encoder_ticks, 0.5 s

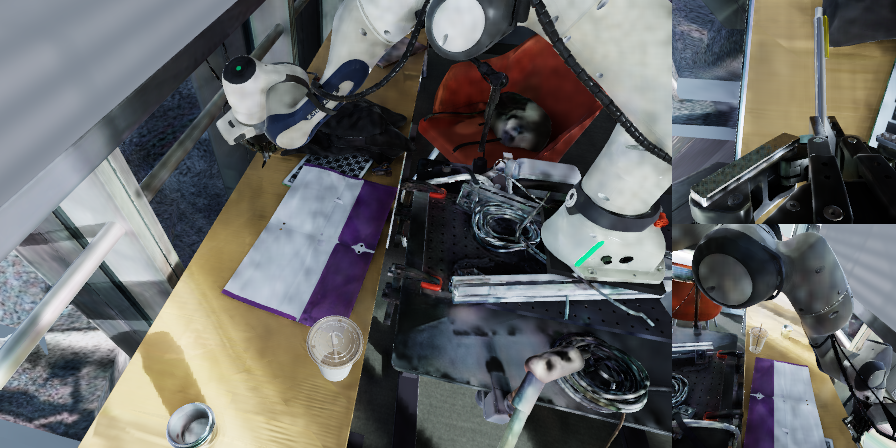R joints -14 66 8 -68 -43 138 -75, 763 -174 81, 11 -37 -92, -99 -10 -8, 8. Camera 356 587 753, 17 -63 -76, -97 -26 0
1885,2797,2143,1276,1558,3613,1192,8

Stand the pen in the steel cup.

1882,2721,2145,1188,1566,3602,1199,0
